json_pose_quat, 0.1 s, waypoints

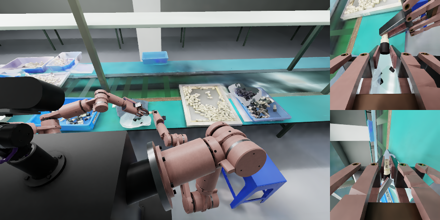R 477 -184 112, 91 23 -34, -34 -6 -94, 10. L 472 -131 118, 31 -59 -75, -95 -16 -27, 22. Camera -168 -228 768, 71 -4 -70, -5 -100 0
{"right": {"position": [0.477, -0.184, 0.112], "rotation": [0.456, -0.639, 0.514, -0.346], "gripper": 0.010}, "left": {"position": [0.472, -0.131, 0.118], "rotation": [0.117, 0.685, -0.635, 0.336], "gripper": 0.022}}

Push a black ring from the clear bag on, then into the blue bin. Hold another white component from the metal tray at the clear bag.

{"right": {"position": [0.477, -0.186, 0.109], "rotation": [0.450, -0.644, 0.512, -0.348], "gripper": 0.000}, "left": {"rotation": [0.121, 0.681, -0.639, 0.336], "gripper": 0.000}}
